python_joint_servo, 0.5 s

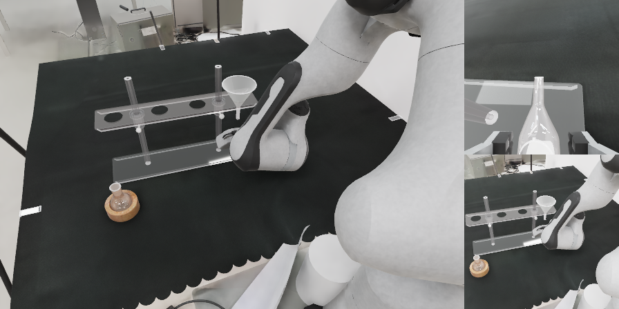R joints -29 45 26 -139 -5 209 33, 535 29 32, 51 22 -83, 10 -97 -20, 45. Camera -79 302 657, 66 -26 -71, -34 -94 3
arm.servo_j([-0.499, 0.793, 0.445, -2.423, -0.089, 3.647, 0.582])
arm.gripper.move(0.045)

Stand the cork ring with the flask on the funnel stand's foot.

arm.servo_j([-0.543, 0.541, 0.561, -2.641, -0.147, 3.499, 0.593])
arm.gripper.move(0.046)
